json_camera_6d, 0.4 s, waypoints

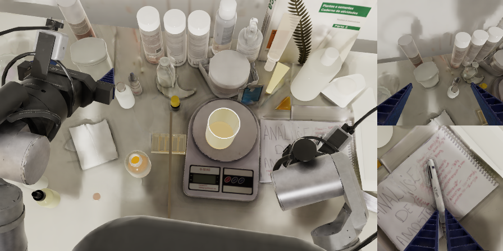R 271 96 875, 29 -3 96, 73 65 -20, 12. L -197 -116 727, 21 -57 80, 96 27 -7, 103. Camera 889, 0 -29 -96
{"right": {"position": [0.271, 0.096, 0.875], "rotation": [0.615, -0.760, -0.210, 0.733, 0.649, -0.204], "gripper": 0.012}, "left": {"position": [-0.197, -0.116, 0.727], "rotation": [0.172, -0.781, -0.600, 0.962, 0.265, -0.070], "gripper": 0.103}}

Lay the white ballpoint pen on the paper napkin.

{"right": {"position": [0.203, 0.056, 0.808], "rotation": [0.544, -0.808, -0.226, 0.819, 0.570, -0.067], "gripper": 0.000}, "left": {"position": [-0.155, -0.103, 0.719], "rotation": [0.093, -0.834, -0.544, 0.945, 0.246, -0.215], "gripper": 0.087}}
